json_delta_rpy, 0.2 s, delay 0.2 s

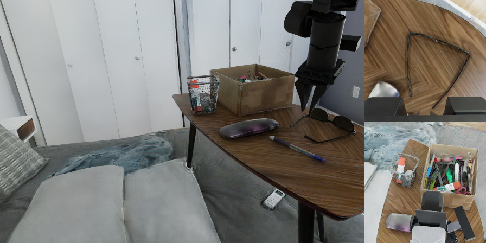R 380 30 85, 21 -21 -95, -88 -46 -10, 14. Camera -58 474 304, 88 -26 -39, -31 -95 -6

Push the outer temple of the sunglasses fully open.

{"arm": {"position": {"x": -4.5, "y": 0.5, "z": 0.6}, "rotation": {"roll": -1.2, "pitch": 2.6, "yaw": -3.9}}}
